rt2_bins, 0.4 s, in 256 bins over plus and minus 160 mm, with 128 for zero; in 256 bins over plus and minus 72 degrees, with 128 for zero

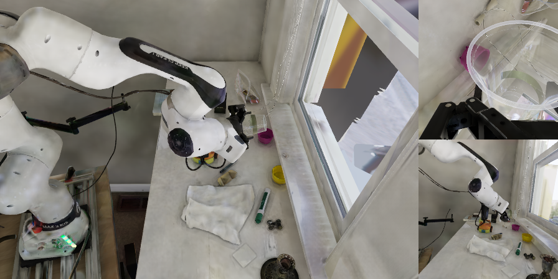R 640 0 123, 76 46 -47, 10 62 78, 75. Camera 300 -603 742, 22 67 -71, 95 -32 0

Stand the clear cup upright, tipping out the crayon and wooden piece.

0 128 135 124 174 170 103 37
